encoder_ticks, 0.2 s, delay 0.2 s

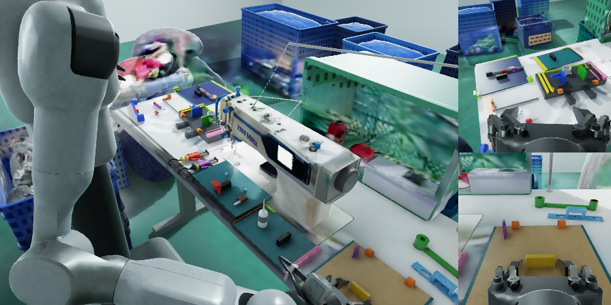R joints 95 -74 -100 84 6 -10 -47, 368 -584 24, 87 -2 -50, -1 -100 2, 58. L joints 96 -68 -88 -116 -5 30 72, 301 448 208, 75 -30 -59, -38 -92 -1, 89. Camera -124 -763 711, 50 65 -58, 80 -61 0
3126,1210,910,3003,2118,1935,1509,58,3136,1279,1050,729,1992,2390,2864,89

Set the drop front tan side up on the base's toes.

3125,1226,888,2990,2135,1940,1531,57,3136,1279,1050,729,1992,2390,2864,89
